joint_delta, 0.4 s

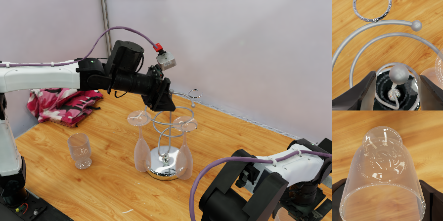R joints -18 99 78 -56 3 0, 313 -415 94, 18 -11 -98, -34 -94 4, 67. L joints -40 93 86 -17 -1 1, 387 -4 271, 71 -57 -42, -62 -78 -1, 40. Camera -237 -397 820, 66 43 -62, 55 -84 0

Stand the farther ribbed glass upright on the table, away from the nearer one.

R497503492516492498526 L500511499502497495499
